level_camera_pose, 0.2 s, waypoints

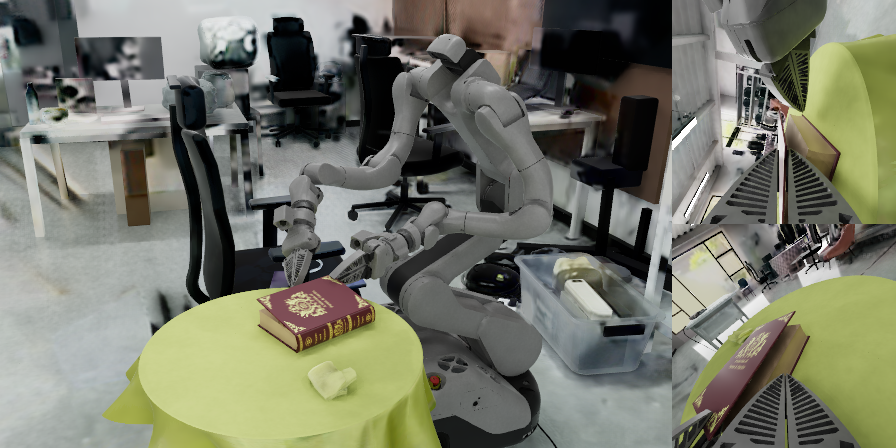R -102 699 1470, -5 45 -89, -82 49 29, 0. L -2 680 1471, -71 9 -70, -8 98 21, 10. Camera 748, 0 34 94, 100 0 0
R474675618495545411418549529000 L500670618429509430492598521010

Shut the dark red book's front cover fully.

R476675617496547412443572541000 L503672619431509428498599514011
